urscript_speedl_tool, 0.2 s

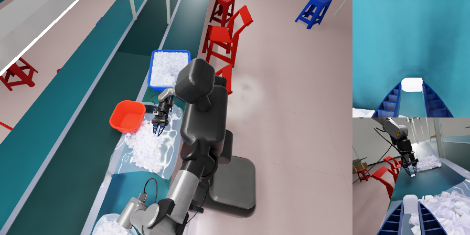R -132 1062 546, -19 3 -98, -95 24 19, 21. L -213 1192 74, 0 100 0, 98 0 -20, 30. Camera 1203, 0 84 54, 100 0 0

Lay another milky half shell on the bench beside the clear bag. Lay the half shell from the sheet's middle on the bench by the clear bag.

speedl(in_tool([0.011, 0.006, 0.021, 0.02, 0.13, 0.04]), a=5) # right
rq_move(214) # right
speedl(in_tool([0.001, 0.000, 0.022, 0.00, 0.00, 0.00]), a=5) # left
rq_move(193) # left
